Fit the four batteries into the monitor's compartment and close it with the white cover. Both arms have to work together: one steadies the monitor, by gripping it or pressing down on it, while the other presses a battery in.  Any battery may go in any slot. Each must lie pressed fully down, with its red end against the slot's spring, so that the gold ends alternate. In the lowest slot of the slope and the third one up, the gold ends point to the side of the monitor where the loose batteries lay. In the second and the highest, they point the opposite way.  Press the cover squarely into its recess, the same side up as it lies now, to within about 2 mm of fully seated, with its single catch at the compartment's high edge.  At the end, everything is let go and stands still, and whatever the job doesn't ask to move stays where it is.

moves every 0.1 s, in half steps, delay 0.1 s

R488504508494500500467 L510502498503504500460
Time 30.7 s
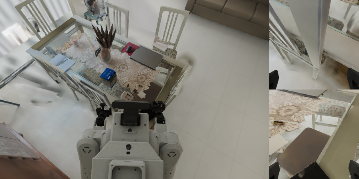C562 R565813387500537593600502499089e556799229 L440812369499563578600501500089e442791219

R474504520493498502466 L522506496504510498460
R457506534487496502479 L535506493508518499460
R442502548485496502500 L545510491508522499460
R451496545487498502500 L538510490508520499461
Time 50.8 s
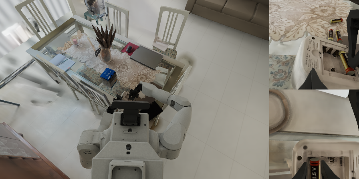C562 R495835403448581472419464546018e603759352 L478830408545535582588500452000e429806257

L498518496
L498520496
L498518496
L498518496
L498520496
L498520496
L498518496
L498518496
L498520496
L497518497
R496510499499500502488 L498518496
R494516498499498502488 L498520496
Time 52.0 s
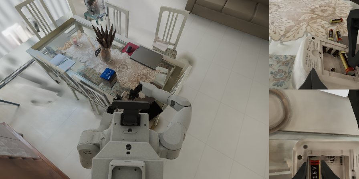C562 R495836404448581473419463547011e603759352 L478830408545535582588500452000e429806257

R493516496 L498520496
R488514492500498500506 L498518496
R487514491499498502505 L498520496
R489512491499500502505 L498520496
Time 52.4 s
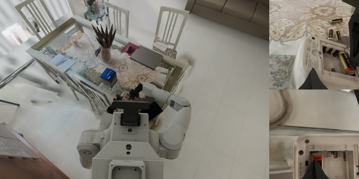C562 R496837405448581473419464546002e602759352 L478830408545535582588500452000e429806257

R486516488 L498520496
R485520487 L498518496
R485522487 L497518497
R485524487 L498520496
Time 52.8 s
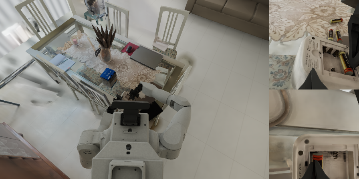C562 R496838405448581473419463546002e602760352 L478830408545535582588500452000e429806257

R486522485 L498520496
R488520484 L498518496
R489518485 L498518496
R489518485 L498520496
R489518485 L498520496
R489518485 L498518496
R489518485 L498518496
R489518485 L498520496
R489518485 L498520496
R489518485 L498518496
R489518485 L498520496
R489518485 L498518496
R489518485 L498518496
R488522484 L498520496
R488526484 L498518496
R488526484 L498518496
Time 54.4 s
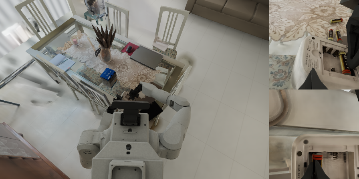C562 R495838406447581473419463546003e601760352 L478830408545535582588500452000e429806257

R488524484 L498520496
R488524484 L498520496
R488524484 L498518496
R488524484 L498518496
R488524484 L498518496
R488524484 L498518496
R488524484 L498518496
R488524484 L498520496
R488524484 L498520496
R488524484 L498518496
R488524484 L498518496
R488524484 L498520496
R493510486 L498520496
R498494490 L498520496
R507478495498508496500 L498518496
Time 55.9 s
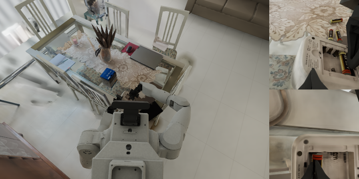C562 R495838405447581473420463547003e602760351 L478830408545535582588500452000e429806257

R519466503498512496500 L498518496
R531470522497520495500 L498520496
R543482542497530492500 L498518496
R548488555495538490500 L498518496
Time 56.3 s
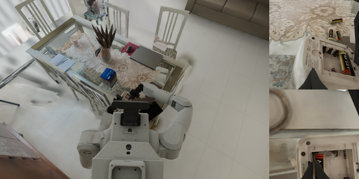C562 R499835407448582478425468558003e606758350 L478830408545535582588500452000e429806257

R546494551494538489500 L498520496
R543496548494538489500e513506488 L498520496
R542494547495536490500e512508486 L498520496
R539494547495538493500 L498518496
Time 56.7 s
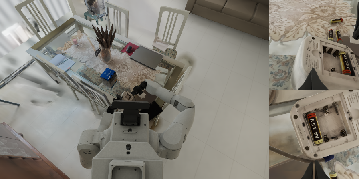C562 R508831419449585490441474577003e609757349 L478830408545535582588500452000e429806257

R541502541492538491500 L498518496
R542504540492538491500 L498520496
R540500543492536491500 L498520496
R539494544491536495500 L498518496
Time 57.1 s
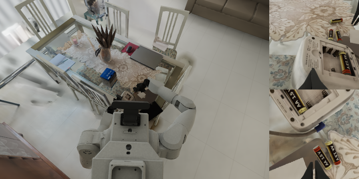C562 R515833426453588497459481589003e610757348 L478830408545535582588500452000e429806257

R540496543488536495500 L498518496
R534496543488536495500 L498520496
R531500543490536496500 L497518497
R532494546490536496500 L498518496
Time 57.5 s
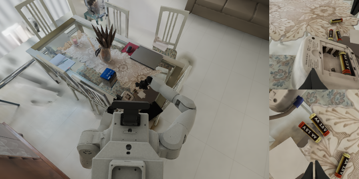C562 R526832436457590503487490599003e610757348 L478830408545535582588500452000e429806257

R530490548490536496500 L498520496
R530492545490536496500e482512506 L498520496
R524494539491530498500e482512503 L498520496
R517502526493522499500 L498518496
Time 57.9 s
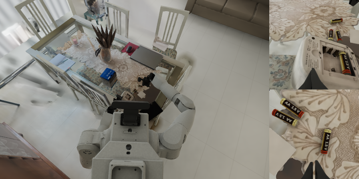C562 R533828447461591509512495599003e608757350 L478830408545535582588500452000e429806257

R509518511491516498500 L498518496
R502520510493516499500 L498520496
R501524508493514499500 L498520496
R494518500494508500500 L497518497
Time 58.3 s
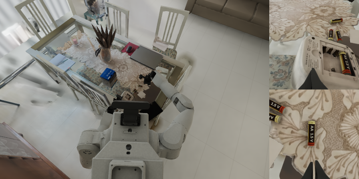C562 R535831450463593510522498597003e605758351 L478830408545535582588500452000e429806257

R491518495 L497518497
R488518495 L498518496
R490520496 L498518496
R488522495 L498518496
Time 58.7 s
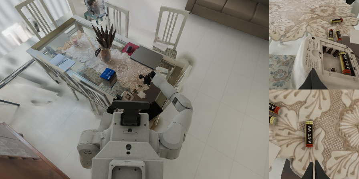C562 R535833451464593510524499597003e604759351 L478830408545535582588500452000e429806257

R488518492 L498520496
R490516494 L498520496
R490514494 L498518496
R492510493 L498518496
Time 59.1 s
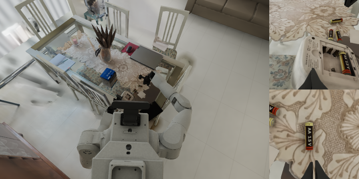C562 R534835451464593510524499597003e602760351 L478830408545535582588500452000e429806257

R492508493 L498518496
R494506495 L498520496
R494506495 L498518496
R494506495 L498520496
R495504496 L498518496
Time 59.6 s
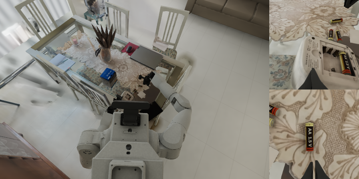C562 R534835450464593509524500597003e602760351 L478830408545535582588500452000e429806257

R497502497 L498520496
L498520496
L498518496
L498518496
L498520496
L498520496
L498520496
R497498492501494498500 L498518496
R493498483503490500500 L498518496
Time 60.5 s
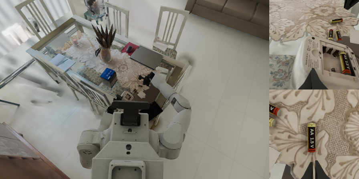C562 R533836450463593509524500597003e602760351 L478830408545535582588500452000e429806257

R484496470506478502500 L498518496
R478494462507470504500 L498518496
R478498455509466502500 L498520496
R475496452510464504500 L498520496
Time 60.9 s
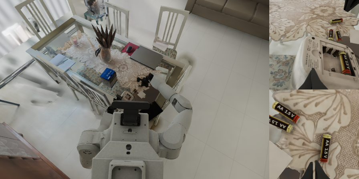C562 R527835443460591506504495600003e605760350 L478830408545535582588500452000e429806257

R471490454510464504500 L498518496
R471488457510464504500 L498518496
R471490457511464502500 L498520496
R471492454510464504500 L498520496
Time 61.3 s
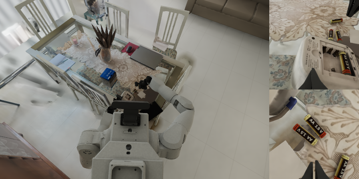C562 R520834433456590501478488597003e608760348 L478830408545535582588500452000e429806257

R471492454510464504500 L498520496
R473490455510464506500 L498518496
R473490455508462507500e505508491 L498520496
R473492455506464508500e501510493 L498520496
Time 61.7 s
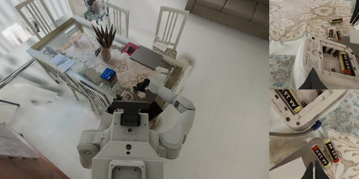C562 R514832425453588496457481588003e609759347 L478830408545535582588500452000e429806257

R464494453506464511500 L498518496
R458498448505462510500 L498520496
R461498447506462508500 L498518496
R463494452506464508500 L498518496
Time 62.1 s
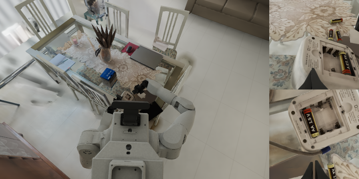C562 R507831415449585486435473571003e609760347 L478830408545535582588500452000e429806257

R466492454505466510500 L498520496
R473496464505470507500 L497520497
R479498469503476505500 L498518496
R489498482502488501500 L498520496
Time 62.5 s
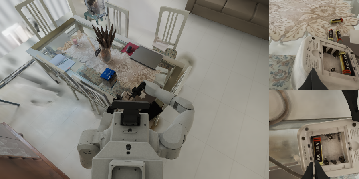C562 R501830406447582477424467556003e607761347 L478830408545535582588500452000e429806257

R491502489502492501500 L497518497
R489508491502490501500e490512496 L498518496
R488510489503490503500e487514497 L498520496
R486512488500492503500 L498520496
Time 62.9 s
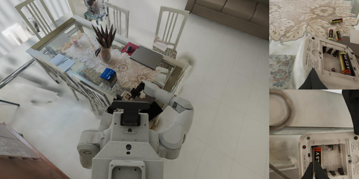C562 R499830405448582475421465550003e606762347 L478830408545535582588500452000e429806257

R491510489500492503500 L498518496
R493510496 L498520496
R491512498 L497518497
R493514499 L498518496
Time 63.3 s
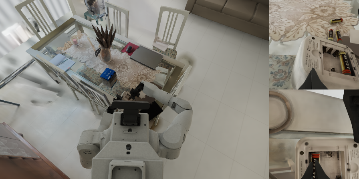C562 R497831404448581473420464547003e604763347 L478830408545535582588500452000e429806257

R497510497 L498520496
R500506500 L498520496
L498518496
L498520496
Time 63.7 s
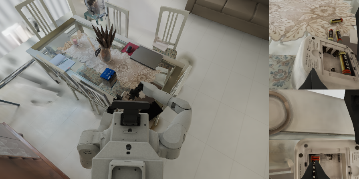C562 R496833404448581473420464547003e603764348 L478830408545535582588500452000e429806257

L498520496
L498518496
L498518496
L498520496
L498518496
L498518496
L498518496
L498520496
L498520496
R488502508500498500500 L498518496
R476504516 L498518496
R470512513 L498520496
R472518505 L498520496
R482522503 L498518496
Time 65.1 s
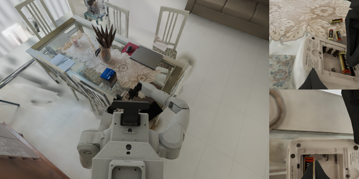C562 R493835405448581472419464547003e599765349 L478830408545535582588500452000e429806257

R490522505 L498518496
R497514503 L498520496
R503508497 L498520496
R508504497 L498518496
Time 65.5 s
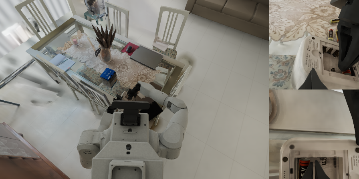C562 R491838406448581472419464547003e597766350 L478830408545535582588500452000e429806257

R512504495 L498518496
R514504493 L498518496
R517506493 L498520496
R519508493 L498520496
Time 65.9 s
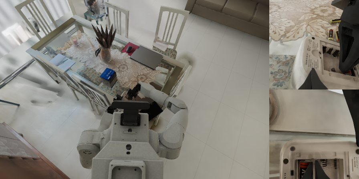C562 R491838406447580473420463547003e597766349 L478830408545535582588500452000e429806257

R521510491 L497518497
R519510493 L498520496
R517510493 L498520496
R515510495 L498518496
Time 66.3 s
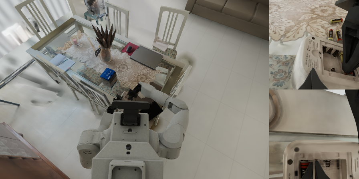C562 R492838405446580473420462546003e599766348 L478830408545535582588500452000e429806257

R514510496 L498518496
R514510496 L498520496
R514510496 L497518497
R512508495 L498518496
R511508496 L498520496
R511508496 L498520496
R511508496 L498520496
R510508498 L498518496
R510506498 L498520496
R508506497 L498520496
R508506497 L498520496
R510506498 L498518496
R510506498 L498518496
R508508497 L498518496
R508508497 L498518496
R510508498 L498520496
R507506498 L498520496
R507490501 L498518496
R507474504 L498520496
R513472503 L498518496
R498464511503506505500 L498518496
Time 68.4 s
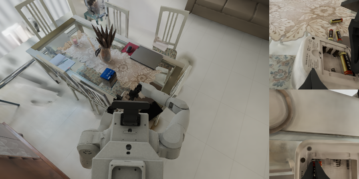C562 R497838403451582471417467546003e601765348 L478830408545535582588500452000e429806257

R486468509503504508500 L498520496
R475470510504502511500 L498520496
R474474512502502510500 L498520496
R471474512503502508500 L498520496
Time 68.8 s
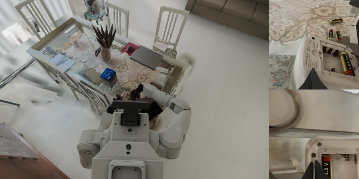C562 R499838402452583471417468547003e603765347 L478830408545535582588500452000e429806257

R471474512503502508500 L498518496
R471474512502502510500 L498518496
R479480509502502507500 L498520496
R485486505 L498520496
R490492502 L498520496
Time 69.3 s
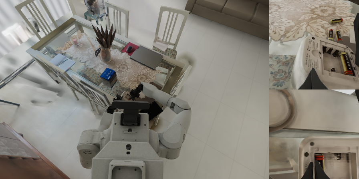C562 R497836404449581472419465547003e603764347 L478830408545535582588500452000e429806257

R496498502 L497518497
L498518496
L498520496
L498520496
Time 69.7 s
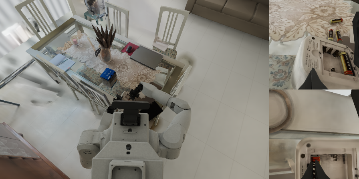C562 R496835404449581472419465547003e602764348 L478830408545535582588500452000e429806257

R501500511 L498518496
R502500523 L498520496
R501510520 L498520496
R498516509 L498520496
R498520499500496500500 L498518496
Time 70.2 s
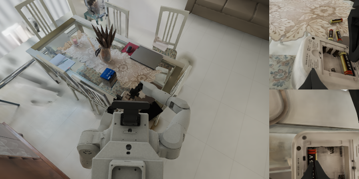C562 R496836407448581473420464548003e600764349 L478830408545535582588500452000e429806257

R498518496 L498518496
R497518495 L498518496
R498516493 L497520497
R499516492 L498520496
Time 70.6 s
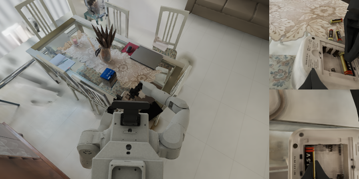C562 R496837408448581473420463547003e599765349 L478830408545535582588500452000e429806257

R500516494 L498520496
R500518494 L498518496
R498520493 L498520496
R501518493 L498520496
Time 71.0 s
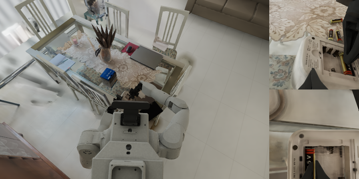C562 R495838408447580473419463546003e599765349 L478830408545535583588500452000e429806257

R501516493 L498518496
R501518493 L498518496
R501518493 L498520496
R501516493 L498520496
R501516493 L498518496
R501518493 L498518496
R499518492 L498520496
R501516493 L498520496
R501518493 L498518496
R501518493 L498518496
R501518493 L498518496
R501516493 L497520497
R505502497 L498520496
R510488501500502497500 L498518496
R520476507498510496500 L498520496
R528466514498514496500 L498518496
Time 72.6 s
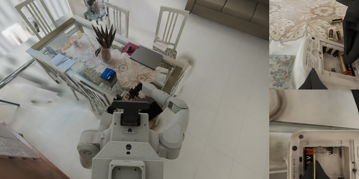C562 R495837407448581473420464548003e600765349 L478830408545535583588500452000e429806257

R543478530497524492500 L498518496
R548486542496532489500 L498520496
R548500542495536488500 L498520496
R549508538494536489500 L498520496
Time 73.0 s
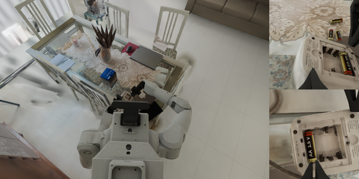C562 R503833414448583482430470565003e604763348 L478830408545535583588500452000e429806257

R547506538492536491500 L498518496
R547502541494538489500 L498518496
R548502542495538490500 L498520496
R547502541495536490500e508506488 L498520496
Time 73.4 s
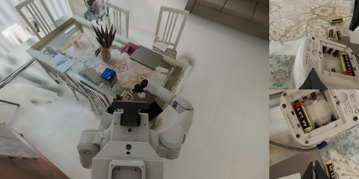C562 R509832422450586490445476580003e606762347 L478830408545535583588500452000e429806257

R545500542494536489500e504508490 L498518496
R545504539492536491500 L498518496
R544506535491534492500 L498520496
R545506534487536494500 L498520496
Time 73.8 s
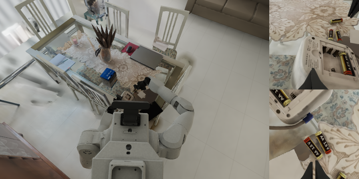C562 R518831432454589500468483593003e607762346 L478830408545535583588500452000e429806257

R541502538488536495500 L498518496
R535498541491536495500 L498518496
R535498539490536494500 L498520496
R535500539488536495500 L498520496
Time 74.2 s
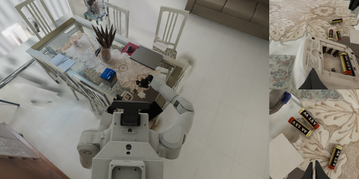C562 R526831439458591505491491599003e607762346 L478830408545535583588500452000e429806257

R535500539490534496500 L497518497
R534500535491530498500 L498518496
R527504524493522496500 L498518496
R520514517493518496500 L498520496
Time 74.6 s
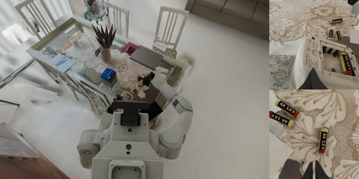C562 R533830446461592508514498599003e605762348 L478830408545535583588500452000e429806257

R514520515494516498500 L498520496
R500500500500500500500 L498518496
R500500500500500500500 L498518496
R491496492 L498518496
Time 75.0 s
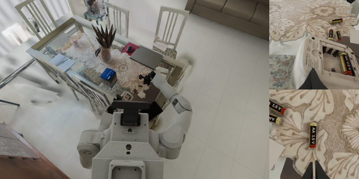C562 R533830448462592509518498598003e604762349 L478830408545535583588500452000e429806257

R504506498 L498520496
R506506500 L498520496
R504504498 L498518496
R503504497 L497518497
R499512502498502499531 L498520496
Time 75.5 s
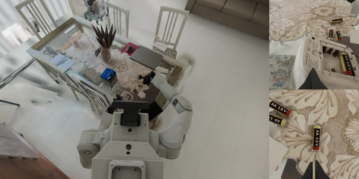C562 R533830448461592508518499598003e603762349 L478830408545535583588500452000e429806257

R492520503498502499531 L498520496
R483534507498504499519 L498518496
R478542504497504497500 L498520496
R477552502496506499500 L498520496
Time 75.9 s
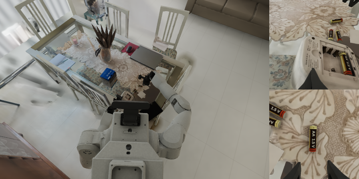C562 R532833450462592509521499598034e601763349 L478830408545535583588500452000e429806257

R482552500496506499500 L498518496
R489544498496504499500 L498520496
R489534498 L498520496
R489526501 L498518496
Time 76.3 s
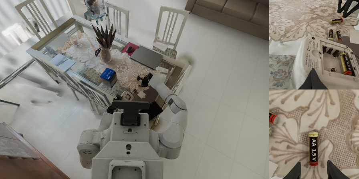C562 R530843450464593508525502597034e595766350 L478830408545535583588500452000e429806257

R489520501 L497520497
R490518499 L498520496
R494514498 L498518496
R495516496 L498518496
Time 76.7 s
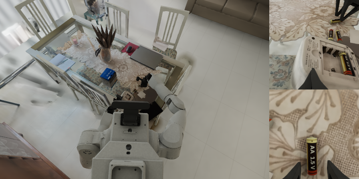C562 R528845451464593508525501597034e592767351 L478830408545535583588500452000e429806257

R494518498 L498520496
R493520499 L498520496
R493516496 L498520496
R494510495 L498518496
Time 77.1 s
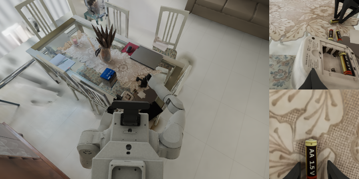C562 R527848451464593508525502597034e590768351 L478830408545535583588500452000e429806257

R497504497 L498518496
R500504497 L498518496
R500504497 L498520496
R500504497 L498520496
R500504497 L498520496
R500504497 L498520496
R500504497 L498520496
L498518496
L498518496
L498520496
L498520496
L498518496
R498502499500500500495 L498520496
R498502499500500500495 L498520496
